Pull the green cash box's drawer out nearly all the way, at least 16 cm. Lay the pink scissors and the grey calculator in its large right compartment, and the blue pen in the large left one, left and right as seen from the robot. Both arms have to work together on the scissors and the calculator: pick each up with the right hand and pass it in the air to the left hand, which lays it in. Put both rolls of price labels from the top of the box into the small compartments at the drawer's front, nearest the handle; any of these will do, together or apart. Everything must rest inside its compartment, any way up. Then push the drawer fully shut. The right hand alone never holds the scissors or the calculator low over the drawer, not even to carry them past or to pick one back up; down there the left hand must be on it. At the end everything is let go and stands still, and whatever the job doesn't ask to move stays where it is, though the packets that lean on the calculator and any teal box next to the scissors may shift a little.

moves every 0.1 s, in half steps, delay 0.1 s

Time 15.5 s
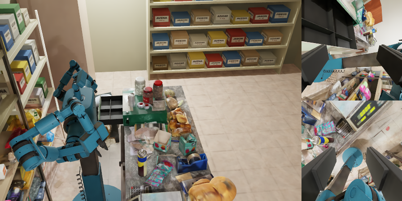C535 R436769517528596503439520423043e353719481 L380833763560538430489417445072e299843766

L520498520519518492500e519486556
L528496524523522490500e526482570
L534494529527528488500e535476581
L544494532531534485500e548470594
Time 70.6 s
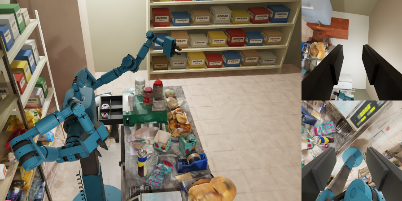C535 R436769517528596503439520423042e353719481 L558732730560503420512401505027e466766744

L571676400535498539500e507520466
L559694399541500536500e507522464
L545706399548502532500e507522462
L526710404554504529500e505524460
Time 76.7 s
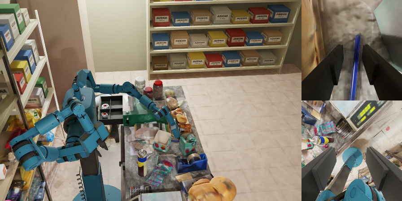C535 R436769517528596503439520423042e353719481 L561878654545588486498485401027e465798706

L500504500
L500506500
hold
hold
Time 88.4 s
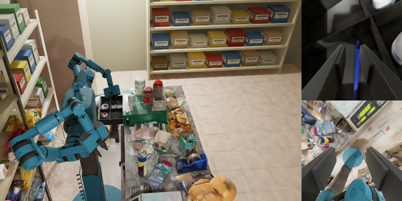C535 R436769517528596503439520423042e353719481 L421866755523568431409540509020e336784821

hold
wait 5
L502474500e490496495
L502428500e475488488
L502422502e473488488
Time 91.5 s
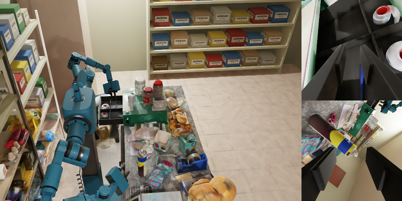C535 R461835544536521591455418536042e372792443 L421854755522568430409540509020e332782819

R490550499527528540500e457544512
R492530499516516523500e473524510
R496512500505506508500e490510503
hold
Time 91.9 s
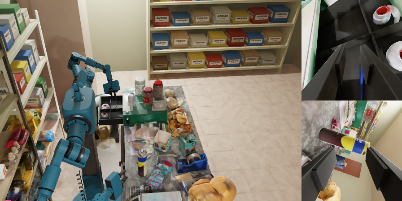C535 R459844544546517587483405527042e364801445 L421854755522568430409540509020e332782819

hold
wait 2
R510508495502508502500e492514503
R532532481507526507500e466552517
R551558464515546511500e441596537
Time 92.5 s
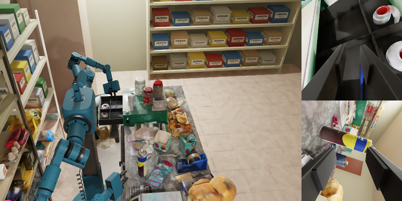C535 R461846542551516584487404526042e361805447 L421854755522568430409540509020e332782819

R558578457523558516500e427622558
R549584460525558518500e430626572
R534574473523548518500e442606573
R519546486515530511500e466568551
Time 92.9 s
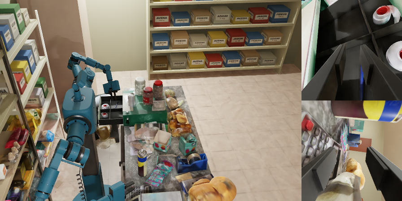C535 R472863533579514560508401513042e349826457 L421854755522568430409540509020e332782819

R506516497508512505500e486526521
hold
hold
hold
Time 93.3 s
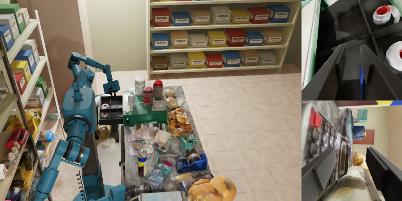C535 R474867533583514553512401507042e345834463 L421854755522568430409540509020e332782819

hold
R500508500500506500500
R500516500500512500500
R498516502500508500500
R500516500
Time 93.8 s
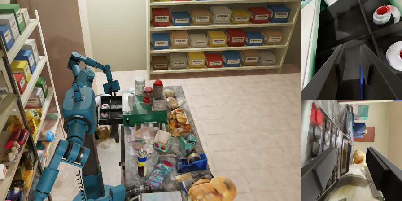C535 R474868532586514549512401506042e343836466 L421854755522568430409540509020e332782819

R500514500
R500510500
R500510500
R500508500e495510512
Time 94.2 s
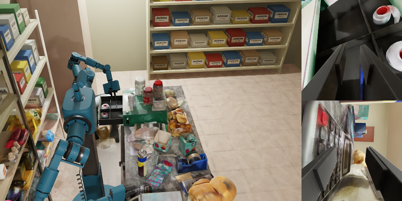C535 R474869533586513549511401507041e342838468 L421854755522568430409540509020e332782819

R496506500e491508511
R494504500
R484504497
R476504496
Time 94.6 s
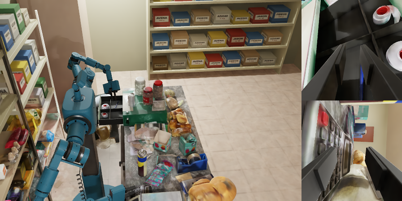C535 R473870533586512549510401507040e340839470 L421854755522568430409540509020e332782819

R472506498
R472504498
R474506498
R474506496
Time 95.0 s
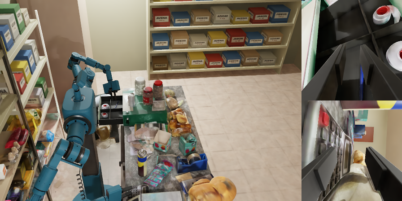C535 R469870532586512549510401507040e335838472 L421854755522568430409540509020e332782819

R472506496
R500500500500500500500
R500500500
R500494500
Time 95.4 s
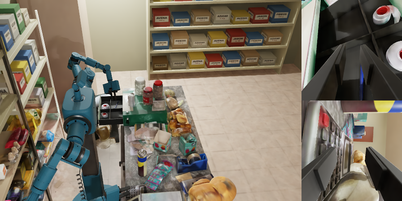C535 R465870532586512549510401506040e331837474 L421854755522568430409540509020e332782819

hold
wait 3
R498502500
R498504498
R496504500
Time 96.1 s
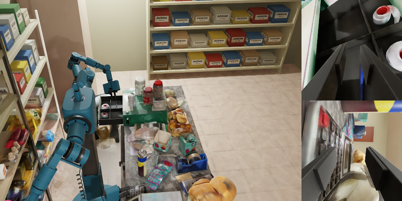C535 R465870532586512549511401507041e331836474 L421854755522568430409540509020e332782819

R492502499
R486502499
R482502499
R480502498
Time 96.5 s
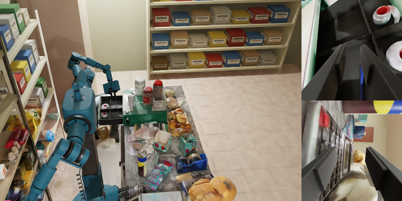C535 R463870532586512549510401507041e329835475 L421854755522568430409540509020e332782819

R480500498
R486502497
R486500499
R486500499
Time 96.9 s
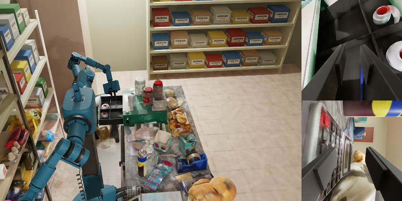C535 R460870531586513549510401507041e326834477 L421854755522568430409540509020e332782819

R486500499
R490500499
R490500499
R490500499e494488498
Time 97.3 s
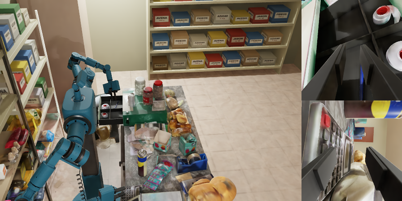C535 R457870531586513549511401507041e323832479 L421854755522568430409540509020e332782819

R490500499e494488498
R494498500
R498494500
R500488500
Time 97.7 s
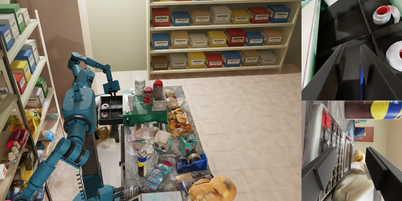C535 R455870531586513549511401507041e322831479 L421854755522568430409540509020e332782819

R500480500
R500476500
R498486500
hold
